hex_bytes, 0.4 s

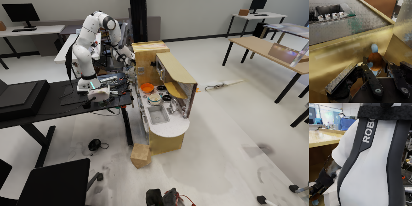R -205 781 1582, 39 81 44, -25 -36 90, 36. Camera 999, 0 67 74, 100 0 0

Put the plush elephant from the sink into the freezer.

7B980E8647FD8037FAFF5
